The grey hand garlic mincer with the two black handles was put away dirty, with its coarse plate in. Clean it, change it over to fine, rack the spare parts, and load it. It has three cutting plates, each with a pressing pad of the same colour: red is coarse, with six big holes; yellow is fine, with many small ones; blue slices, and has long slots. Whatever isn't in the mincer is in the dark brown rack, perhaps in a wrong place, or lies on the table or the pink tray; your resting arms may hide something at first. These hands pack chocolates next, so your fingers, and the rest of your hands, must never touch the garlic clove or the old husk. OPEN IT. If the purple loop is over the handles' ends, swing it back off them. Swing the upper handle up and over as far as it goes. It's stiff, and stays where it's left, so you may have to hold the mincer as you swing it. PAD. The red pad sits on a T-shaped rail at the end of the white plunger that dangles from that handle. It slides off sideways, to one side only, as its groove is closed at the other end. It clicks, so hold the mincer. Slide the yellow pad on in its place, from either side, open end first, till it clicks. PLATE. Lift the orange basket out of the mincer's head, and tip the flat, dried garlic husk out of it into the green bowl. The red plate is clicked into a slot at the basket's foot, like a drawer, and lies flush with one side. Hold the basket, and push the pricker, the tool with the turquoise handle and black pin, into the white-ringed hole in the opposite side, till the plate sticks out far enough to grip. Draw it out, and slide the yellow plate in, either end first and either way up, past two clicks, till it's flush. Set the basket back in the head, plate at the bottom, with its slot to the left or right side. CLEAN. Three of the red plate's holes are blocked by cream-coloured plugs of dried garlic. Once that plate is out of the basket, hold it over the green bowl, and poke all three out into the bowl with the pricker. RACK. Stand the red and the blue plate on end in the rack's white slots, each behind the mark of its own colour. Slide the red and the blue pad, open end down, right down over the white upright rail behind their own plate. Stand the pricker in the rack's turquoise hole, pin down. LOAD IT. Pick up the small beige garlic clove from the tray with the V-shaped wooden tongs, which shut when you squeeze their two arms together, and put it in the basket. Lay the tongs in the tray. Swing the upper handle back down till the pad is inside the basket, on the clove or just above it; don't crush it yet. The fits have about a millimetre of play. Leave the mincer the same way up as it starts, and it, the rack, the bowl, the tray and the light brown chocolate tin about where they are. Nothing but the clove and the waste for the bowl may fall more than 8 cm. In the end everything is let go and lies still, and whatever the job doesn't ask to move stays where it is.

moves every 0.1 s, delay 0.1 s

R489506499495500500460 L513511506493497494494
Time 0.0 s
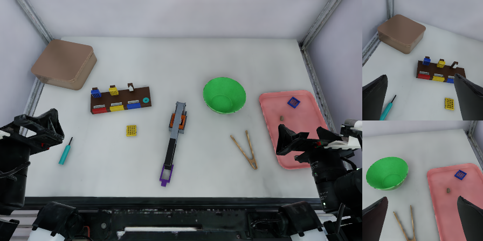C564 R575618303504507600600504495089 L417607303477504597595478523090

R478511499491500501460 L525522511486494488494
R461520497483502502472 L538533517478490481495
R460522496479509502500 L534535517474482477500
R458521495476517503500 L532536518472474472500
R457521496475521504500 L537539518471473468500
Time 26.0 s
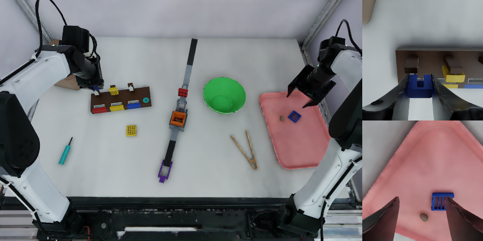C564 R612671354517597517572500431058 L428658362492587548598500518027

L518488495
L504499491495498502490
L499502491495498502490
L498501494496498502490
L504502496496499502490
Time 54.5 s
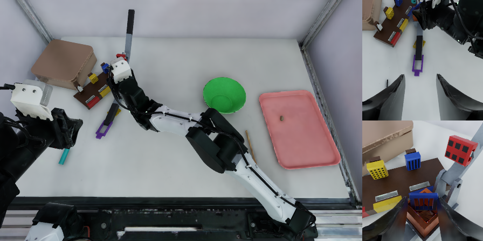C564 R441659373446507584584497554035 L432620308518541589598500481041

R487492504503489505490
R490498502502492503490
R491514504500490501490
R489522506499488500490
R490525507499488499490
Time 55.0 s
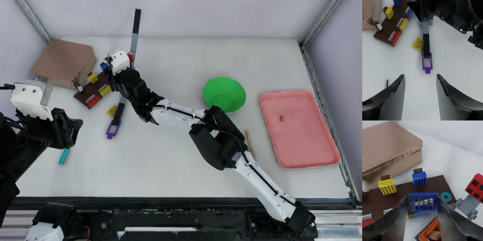C564 R438652375439501579579500561035 L432620308518541589598500481041

R492529506498490498490
R493530503497491497490
R492528501498491498490
R492528500498491498490
R493528501498491497490
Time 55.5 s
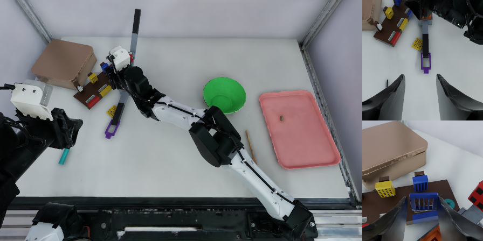C564 R436655379433500574574500567035 L432620308518541589598500481041

R494528502497492497490
R496526501497493497490
R497524499497494498490
R498522497497495498490
R497520497498496498490
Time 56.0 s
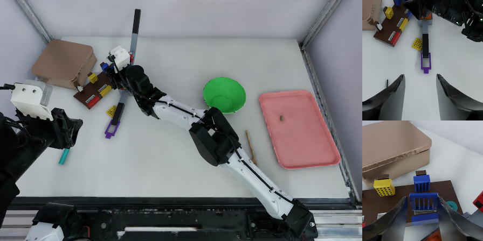C564 R435658380429500571571500571035 L432620308518541589598500481041

R498520497498497498490
R498520497498497498490
R499519498498497498490
R499514498
R500507500
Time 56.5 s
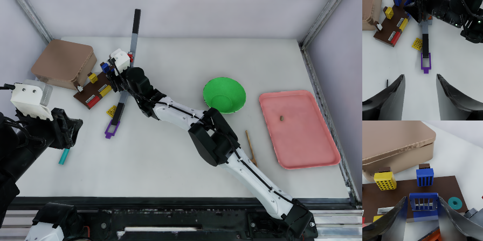C564 R434662379427503569569500573035 L432620308518541589598500481041

hold
R501496501
R500496501
R500496500
R500496500
R500496500
R500496500
R500496500
R500496500
R500496500
R500496500
R500497500
R500496500
R500497500
R500497500
R500497500
R498494504500498501490
R497493507500496501490
R497493507500495501490
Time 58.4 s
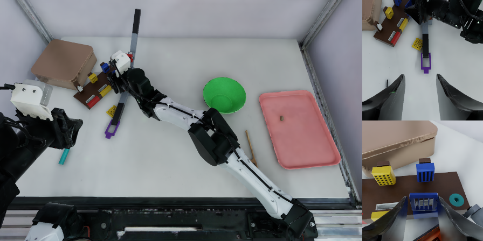C564 R434662379426503568568500574035 L432620308518541589598500481041

R498503508499494499490
R498522506496494496490
R497531505495493494490
R497535502494494493490
R498538499493495493490
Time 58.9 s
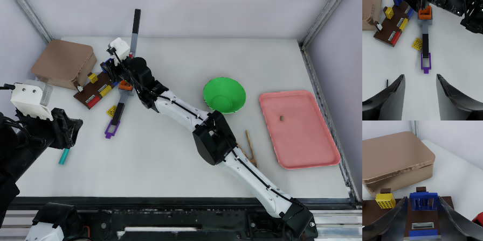C564 R433652383423495564564499577035 L432620308518541589598500481041

R499538497494497493490
R499535497494497494490
R500530498495498495490
R500525498496498496490
R500521498497499497490
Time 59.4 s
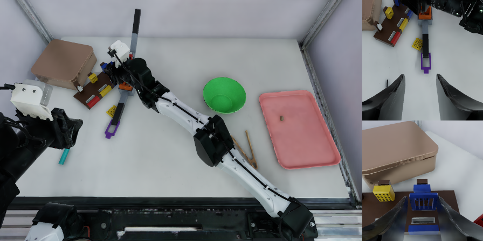C564 R432657383422499562562500578035 L432620308518541589598500481041

R500520499497499497490
R500521499497499497490
R500521499497499497490
R500517499498499497490
R501511500
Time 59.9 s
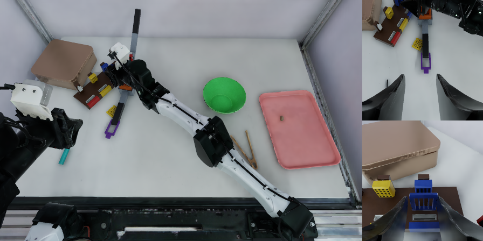C564 R432660383421501561561500579035 L432620308518541589598500481041

R501507501
R502503502
R502502502
R502501502
R502501502
R502501502
R501501502
R501501502
R501501502
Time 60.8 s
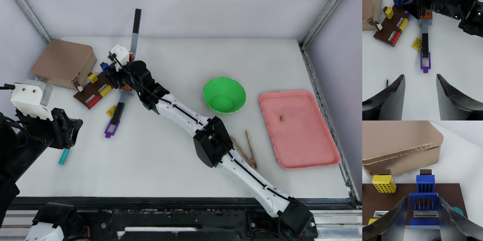C564 R432661382420503560560500580035 L432620308518541589598500481041

R501501502
R501501502
R501501502
R501501502
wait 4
R501503501500500501490
R502506501
R502508501501500502490
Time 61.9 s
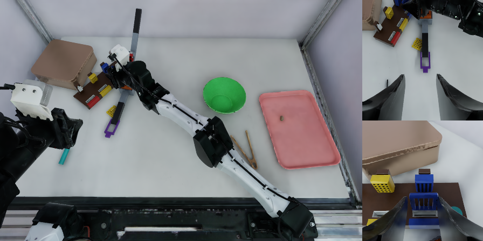C564 R432662382421503561561499579035 L432620308518541589598500481041

R502507501502500503490
R502503501502500503490
R502501500
hold
hold
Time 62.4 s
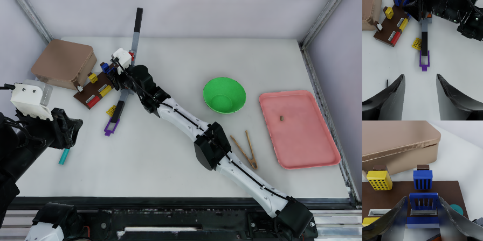C564 R432664383421499562562499579035 L432620308518541589598500481041

hold
hold
R500503501498499499490
R500505500497498499490
R500507500497498499490
R500500500500500500490
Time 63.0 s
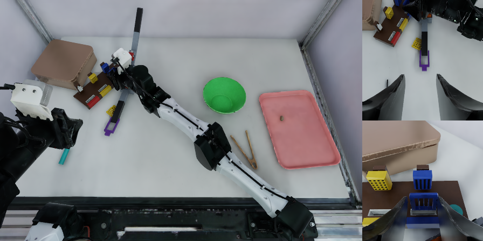C564 R432664383421499562562499579035 L432620308518541589598500481041

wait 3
R500497500
R500494500
R500497500
R500500500
hold
hold
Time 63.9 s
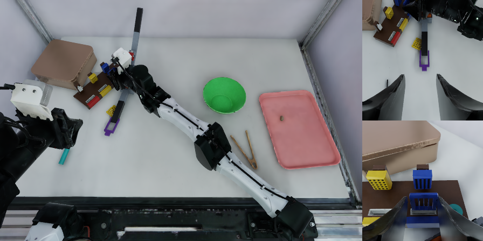C564 R433664383421499562562499579035 L432620308518541589598500481041

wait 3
R500502500499499500490
R500504500
R500505500
R500506500
R500507500
R500508500
R500511500
R500514500
R500515500
R500518500
R500521500
R500522500497499498490
R500500500500500500490
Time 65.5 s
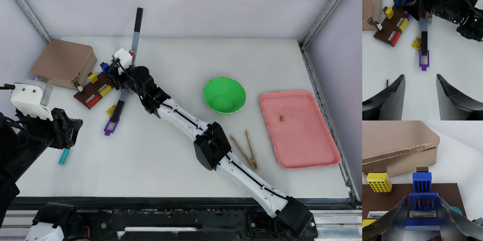C564 R432663383422495562562499579035 L432620308518541589598500481041

R500500500500500500490
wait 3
R498500498498499498490
R496500495495499495490
R497503496495499495490
R497506496496499495490
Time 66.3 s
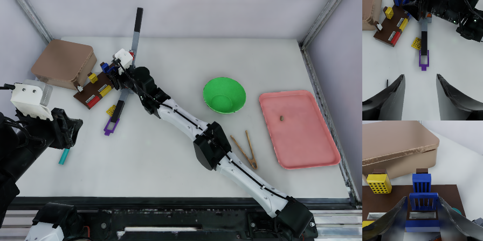C564 R432663383422494562562499578035 L432620308518541589598500481041

R497505496496499496490
R497505496496499496490
R497505496496499496490
R497505496496499496490
R497505496496499496490
R497505496496499496490
R497505496496499496490
R497504496497499497490
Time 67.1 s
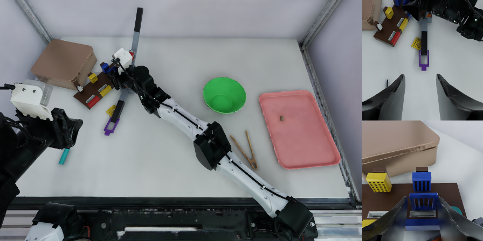C564 R432664383422498562562499578035 L432620308518541589598500481041

R497503497
R498502498
R499501499
hold
hold
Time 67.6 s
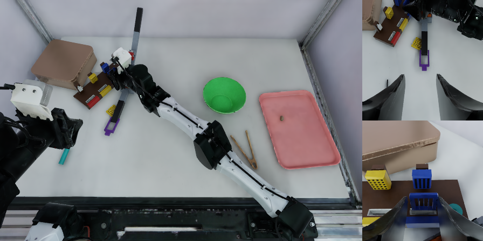C564 R433664383422500562562499578035 L432620308518541589598500481041

R501498500
R503496501499498501490
R503499501
R501501500
R500500500501499503490
R500500500502499503490
R500500500502499503490
R501500500502499503490
R500500500502499503490
R501500500502498504490
